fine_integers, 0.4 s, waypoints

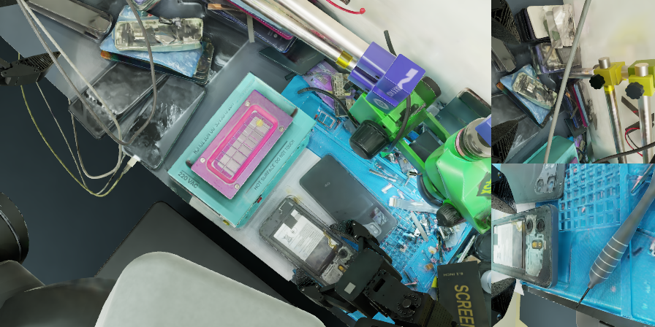R 265 -53 16, 1 61 -79, -100 1 0, 80. L 268 450 186, 76 -30 -58, -37 -93 0, 92. Camera 172 15 1073, 12 10 -99, 62 -79 0
26488,-5283,1629,-18317,18464,6264,8007,26766,45018,18599,25960,-4990,13443,9240

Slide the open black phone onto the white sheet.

26507,-3089,851,-18422,18367,6291,6946,26766,45018,18599,25960,-4990,13443,9240
